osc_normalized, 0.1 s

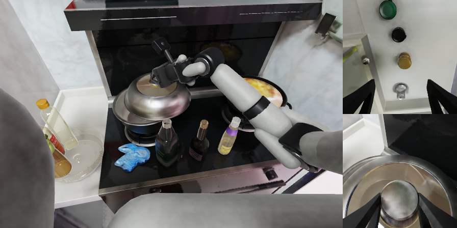R 595 106 287, 58 60 -56, 72 -69 0, 44. L 136 565 153, -1 -1 -100, -100 -9 1, 63. Base. Camera 62 60 637, 70 -1 -72, 0 -100 2

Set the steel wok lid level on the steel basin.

[-0.013, 0.100, -0.015, 0.000, -0.002, 0.032, 1.00, 0.000, 0.000, 0.000, 0.000, 0.000, 0.000, -0.42, 0.000, 0.000, 0.000]
